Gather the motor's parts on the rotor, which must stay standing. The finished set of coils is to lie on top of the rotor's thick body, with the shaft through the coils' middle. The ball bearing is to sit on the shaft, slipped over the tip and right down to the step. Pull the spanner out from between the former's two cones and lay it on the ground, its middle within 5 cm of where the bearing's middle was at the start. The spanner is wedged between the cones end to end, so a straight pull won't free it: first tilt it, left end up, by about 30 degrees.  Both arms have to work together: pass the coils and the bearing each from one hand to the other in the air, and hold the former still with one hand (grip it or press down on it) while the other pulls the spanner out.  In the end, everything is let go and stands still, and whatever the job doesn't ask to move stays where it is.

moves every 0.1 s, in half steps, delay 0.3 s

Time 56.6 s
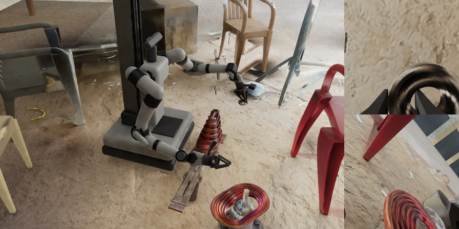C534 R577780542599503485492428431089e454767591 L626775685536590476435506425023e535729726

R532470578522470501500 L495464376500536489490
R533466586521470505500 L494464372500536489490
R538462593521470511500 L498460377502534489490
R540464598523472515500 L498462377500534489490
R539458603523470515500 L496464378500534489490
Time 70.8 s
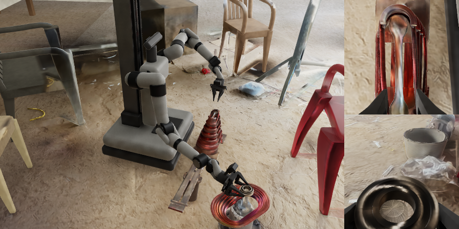C534 R584771483581518445444500417063e490751578 L569755653478576438406500533024e522681744

R500510500503500508490
R498518501503500509490
R498522501503500509490
R498522501
R498526501
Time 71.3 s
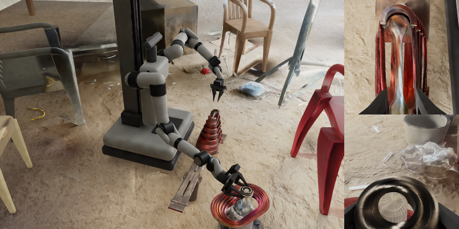C534 R584773484579528446444500417063e490750577 L569755653478576438406500533024e522681744

R499526503
R498526501
R498524501
R500520500
R498522501
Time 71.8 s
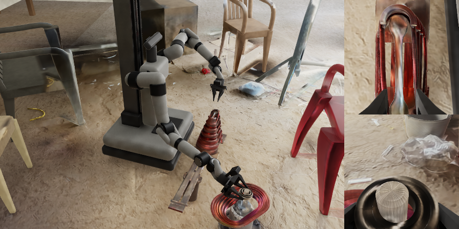C534 R584777484579531447444500417063e491749577 L569755653478576438406500533024e522681744

R500522500
R499522503
R498522501
R498524501
R499524503
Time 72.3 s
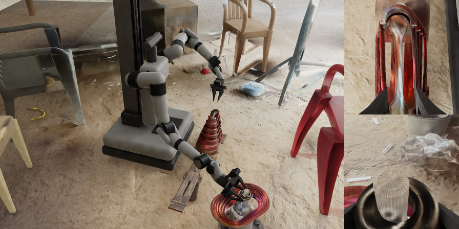C534 R584780484579531447444500417063e491749576 L569755653478576438406500533024e522681744

R499524503
R498524501
R500520500
R498520501
R498522501
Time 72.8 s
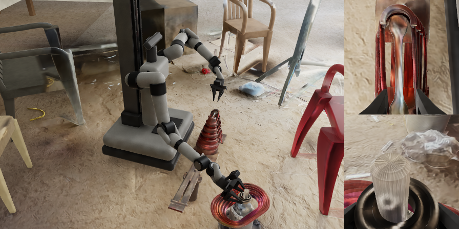C534 R584783484579530447444500417063e492748576 L569755653478576438406500533024e522681744

R498518501
R500514500
R499516503
R499514503
R497514503
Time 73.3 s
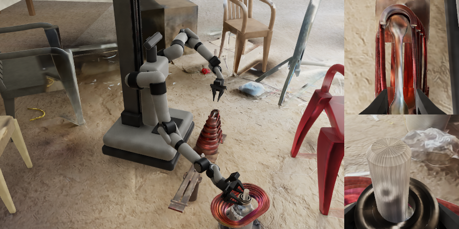C534 R584785483579530447444500417063e493747575 L569755653478576438406500533024e522681744

R497514503
R497514503
R497514503
R497514503
R497512503
R497514503
R499510503
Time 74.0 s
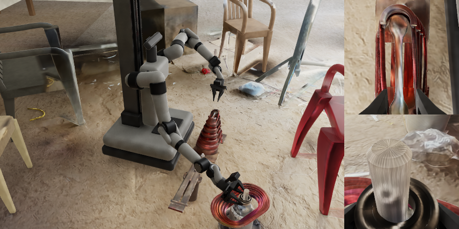C534 R584785483579530446444499417063e493747575 L569755653478576438406500533024e522681744

R499508503
R499510503503500501527
R499508503503500501527
R500506500500500500525
R500504500500500500506
R501504502
hold
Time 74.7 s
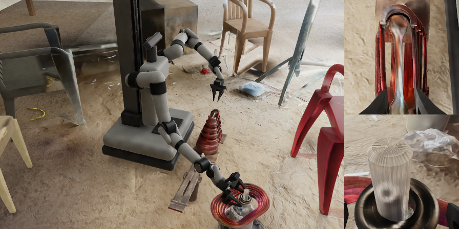C534 R584786483579530446444499417088e493747575 L569755653478576438406500533024e522681744

hold
R493494505
R484492510
R467490520
R451500535
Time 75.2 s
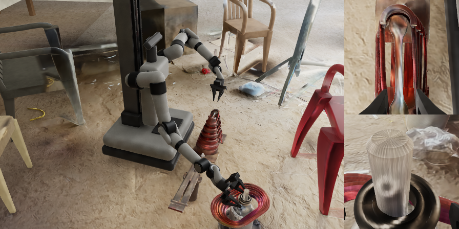C534 R584785483579530446444499417088e491749577 L569755653478576438406500533024e522681744

R440498552505496502500
R434496560506490504500
R441492577508478510500
R447496587507468514500
R451492592506462517500
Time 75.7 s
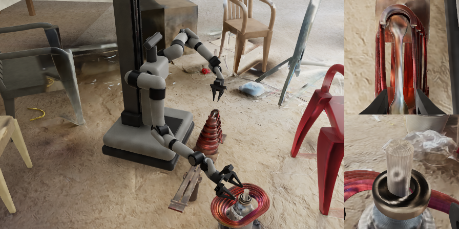C534 R574778493580530448446498416088e479759583 L569755653478576438406500533024e522681744

R454494595506462517500
R453494594506462517500
R454494589506462517500
R455500582504462518500
R458504579502462516500
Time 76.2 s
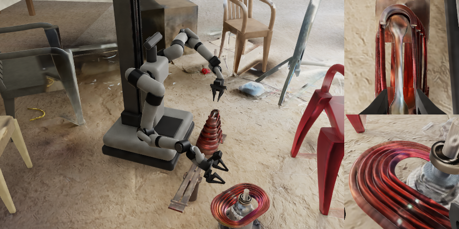C534 R564775516587543476475497403088e459764586 L569755653478576438406500533024e522681744

R460512572502462516500 L499504498
R463516569499460515500 L499506496
R469520560498460513500 L498512494498500501500e504502492
R472522557498458511500 L497518491497500503500e505506492
R473528548495458510500e459468464 L503514486
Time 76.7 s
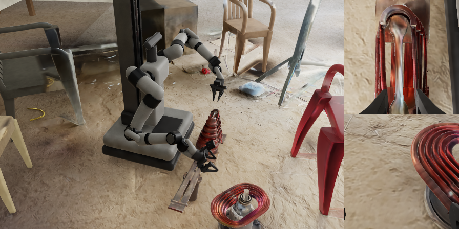C534 R554775535583555504507497400088e444761582 L569755653478575438406500533024e522682743

R475532543495460510500e463466462 L510506480494502496500
R474538539496460512500 L501520485
R474540539496460512500 L500526487494500502500
R475538543495458510500 L497528486
R473540544493458511500 L498528488494500502500
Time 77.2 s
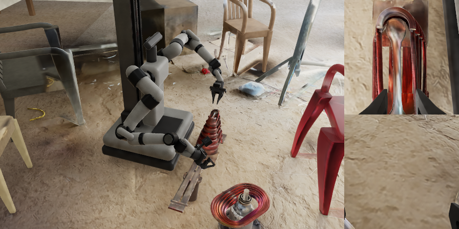C534 R549781547572563529541494409088e435754574 L568759651476574437406499534024e524684742

R472540540494458513500 L497526486
R472540540496458512500 L497528486496500501500
R473538537495460510500 L495528487496500501500
R475534537493460511500 L495528487495498504500
R479530535493458509500 L496526489
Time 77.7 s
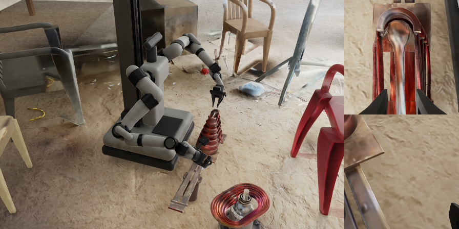C534 R543790558553570549571495430088e433747567 L567764647475571434406500535024e526689741

R478530533493458509500 L494524489496500501500
R481536530493464509500 L495520491
R486538531495470508500 L496516495
R496540523498484505500 L497512497
R504542516499494503500 L500510500
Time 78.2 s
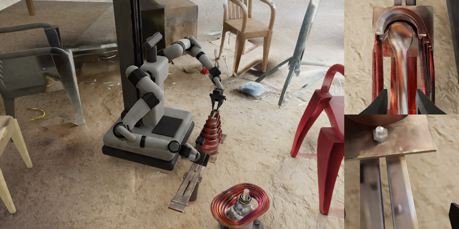C534 R538799568529576559591498458089e436743562 L567768645474569432406500535024e528694741

R505532509 L498510501
R509520507 L499508503
R508508499 L498508501
R506504498 L498508501
L498506501
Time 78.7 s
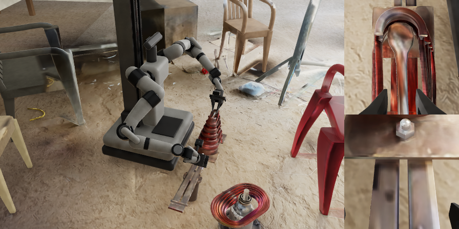C534 R537807573521577560594501465089e439743561 L567769644474569432406500535024e528695740

L498504501
hold
hold
hold
hold
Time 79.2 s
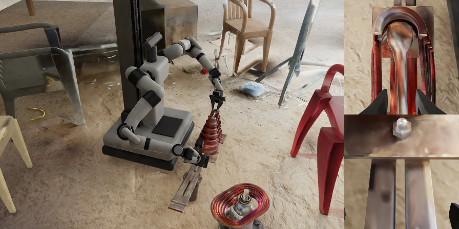C534 R538808573522577560594501465089e440743561 L566770644474569432406500535024e528695740

L500502500498500501500
R501502497 L501504502
R501504496 L501506502499496503500
R500506494 L503508503
R499508492 L501512504499496503500
R499508492499498498500 L502516506501494502500
R501512496 L501520502
R500518500 L500520500
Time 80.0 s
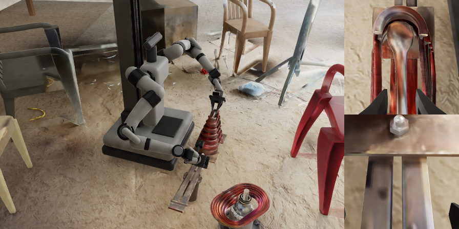C534 R538808572522577559594500465089e441744561 L567771644475568431406499534024e528696740

R500522500 L501524502
R500520500 L498524501
R502518499 L500522500
R502518499 L499520498
R500518500 L501518496
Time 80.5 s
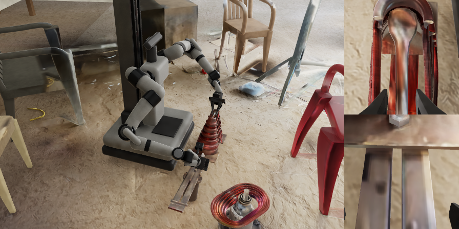C534 R538812571522577559594499466089e442745562 L567775645476568431405498531024e528698740

R501516502 L499518498
R501510502 L499512498
R502508499 L499510498
R502504499502500499460 L501506497
R500504500502502499460 L501504497
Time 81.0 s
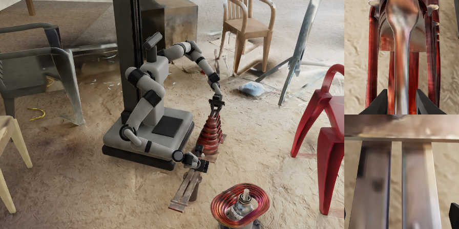C534 R538816571522577560594499466089e443746562 L567779645476568431405498531024e529700740

R499502503500500500460
R500502500500500500460
R500500500500502500460
R501502502500500500460
hold
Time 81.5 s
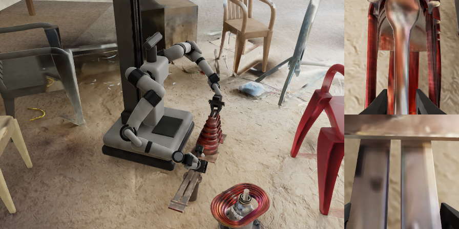C534 R538816571522577560594499466072e443746563 L567779645476568431405498531024e529701740

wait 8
L500502500500500500476
L498502501500500500476
L498502501498500501487
L500502500498500501488
L500502500500500500488
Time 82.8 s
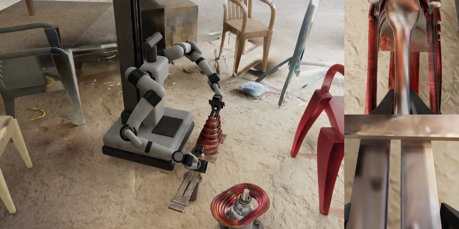C534 R538816571522577560594499466072e443746563 L567779645476568431405498531013e529701740

hold
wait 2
L498502501506500498490
L498504501513500495490
L501506504521500493490
L501508504523500492490
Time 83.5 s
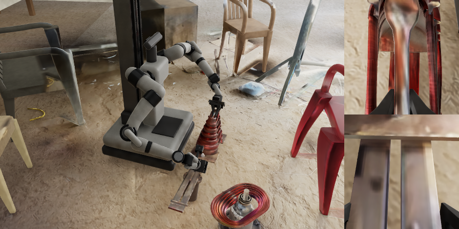C534 R538816571522577560594499466072e443746563 L567779645476568431405499532013e529700740

L501506502523500492490
L497506499522500490490
L498506501524500489490
L498508501523500492490
L498506501523502492490
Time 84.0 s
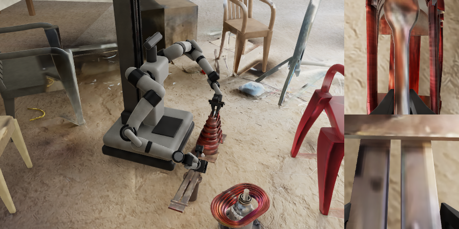C534 R538816571522577560594499466072e443746563 L567779646482582445405500531013e530698738

L498502501523502492490
L499500503524502489490
L499498504524500491490
L501498508523500492490
L501496508521500493490
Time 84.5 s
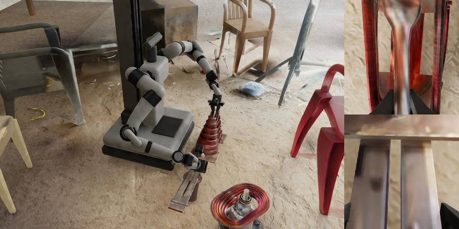C534 R538816571522577560594499466072e443746563 L568780647489592462405501531013e533698735

L502492510513502495490
L505486513508500499490e501474496
L507486514e498470501
L509486514
L510488509
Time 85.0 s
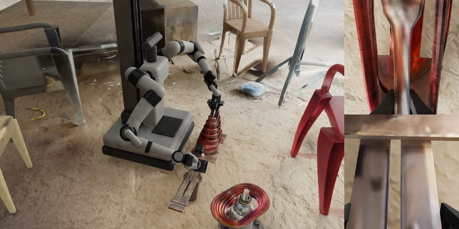C534 R538816571522577559594499466072e443746563 L567779648493597476405501532013e535697732

L503494509
L501494504
L501496502
hold
hold
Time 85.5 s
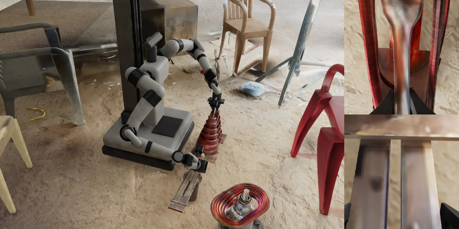C534 R538816571522577559594499466072e443746563 L569778651493597477405501531013e535694732

hold
hold
hold
hold
hold
L501496502
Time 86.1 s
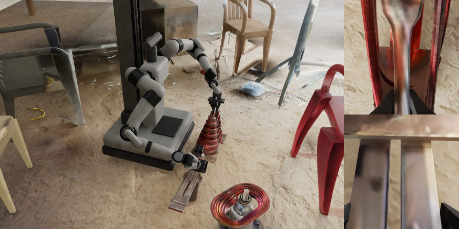C534 R538816571522577559594499466072e443746563 L569777651493597477405501531013e534693733

L502490506
L507476514
L508466523
L517452530
L521446535
L529450545496494499490
L536456553494490500490
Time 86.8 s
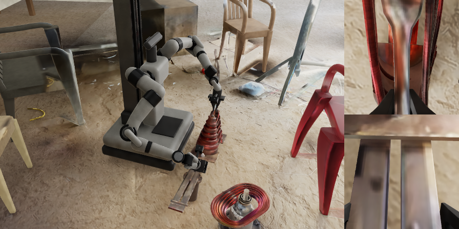C534 R538816571522577559594499466072e443746563 L570771655492597476405500532013e531688735

L552468573492480503490e460456519
L565474585489474504490e463462516
R500502500500502500518 L568488594488468502490
R500502500500502500518 L558504594488466502490
R501500497500500500517 L541530596489464500490
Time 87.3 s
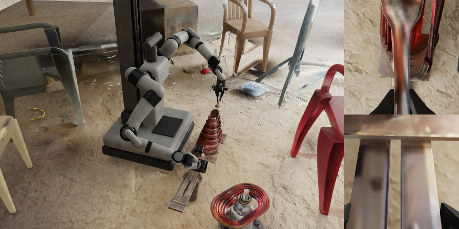C534 R538816571522577559594499466072e443746563 L579760668493595468402500522013e524678740

L527548599494462500490
L517562598494460500490
L508572597494458500490
R498498501 L504576599496458501490
R498492501 L506574598496460501490
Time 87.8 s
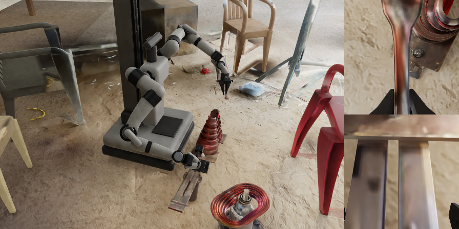C534 R538816571523577559594498465088e443746562 L590764689505591458400502492013e518674743

R498464501 L508572597496460499490
R499438498 L504574599496460499490
R496426489 L502576593496460499490
R493426488 L502578587496460501490
R488428472 L501586572496460501490
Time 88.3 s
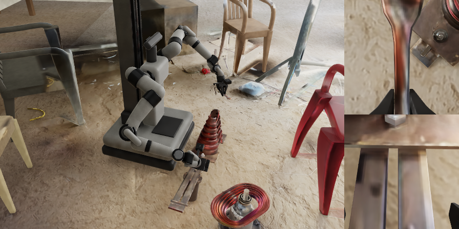C534 R539809571524577559594498465088e441744561 L592780711521588457409502458013e517678744

R486426462 L499592556496460501490
R489440459 L495600540497462503490
R491456469e494466479 L495604534499462503490
R491478486e497470480 L497608520499462503490
R493490488 L502608510498460501490
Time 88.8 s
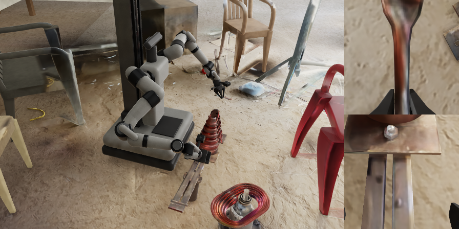C534 R538789562525577558593497465088e438738557 L594798729536587465429501429013e521688744

R499498496 L504608505498460501490
L498610505501462502490
L496608506501464502490
Re500482489 L495606504499464503490
Re500480487 L492588501499476503490
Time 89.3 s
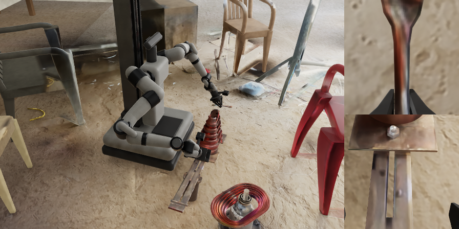C534 R537786561522577560594499466088e438733554 L595822734546586479458501409013e525707741

R499504496 L490570495499490503490e493566481
R499504498 L490550497e493548488
L489542504
L488534502
L490526497
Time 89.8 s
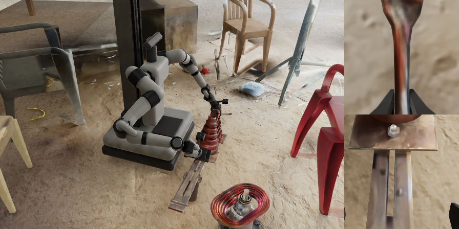C534 R537786561522577559594500466088e438731553 L597838734550586487474500403013e526723736

Re502488493 L494516496
Re502490493 L496510499
L492510503
L494510502
L494510502
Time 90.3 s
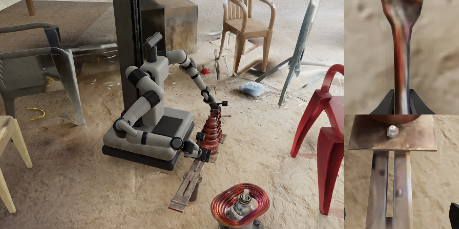C534 R537785561523577559594499465088e438730553 L595842734549586487474500403013e526727734

L494508500
L496506499
L497504499
L499504498
hold
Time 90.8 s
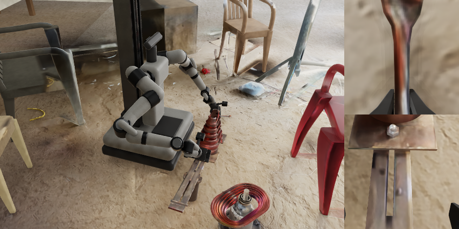C534 R537785561523577559594499465088e438730552 L595843735549586487474500403013e526727734

hold
hold
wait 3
L501502502500500500528
L498502501500500500528
L500502500500500500524
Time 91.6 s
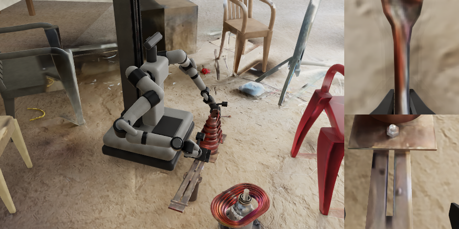C534 R537785561523577559594499465088e438730552 L595843734549586487474500403013e526727734

L497504499500500500505
L500502500
hold
hold
hold
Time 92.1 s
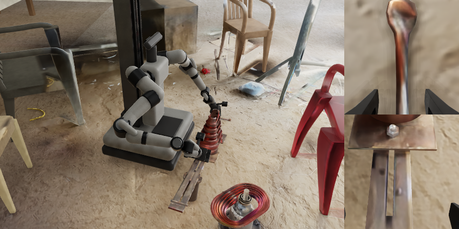C534 R537785561523577559594499465088e438730552 L595843735549586487474500403039e526725735

hold
L498488501
L496472499
L496436506
L502408512
L510390516
L509392518
L499410515
L498422511
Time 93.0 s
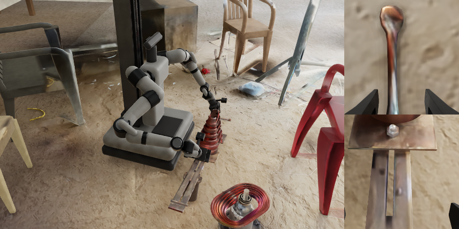C534 R537785561523577559594499465088e438730552 L593828733548586486473499404039e525714740

L499444509
L502460506
L500482506
L497494503
hold
